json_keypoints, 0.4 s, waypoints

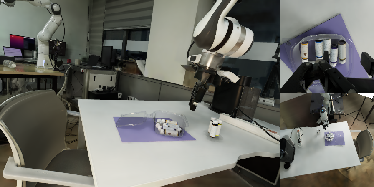R 552 -17 146, 11 14 -98, -88 47 -3, 60. Camera -5 384 302, 94 -29 -20, -26 -96 13
{"arm": {"points": [538.5, -33.6, 264.3, 587.1, -35.8, 147.5, 516.0, 1.8, 144.9]}}

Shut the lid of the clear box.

{"arm": {"points": [512.1, 126.6, 245.2, 590.7, 80.0, 157.7, 526.5, 109.8, 120.7]}}
